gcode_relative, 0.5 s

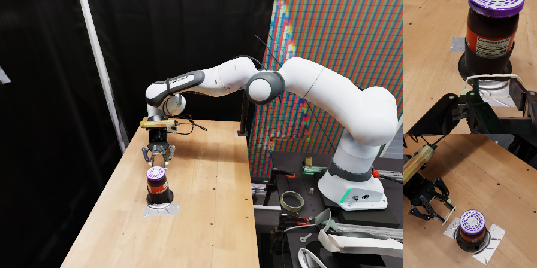R 688 26 69, -22 80 -56, 97 26 0, 42. Camera 413 676 730, 13 -80 -58, -99 -16 0

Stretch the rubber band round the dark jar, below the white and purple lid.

G91 G1 X0.0 Y0.1 Z0.3 A0.0 B0.0 C0.0 S41.7
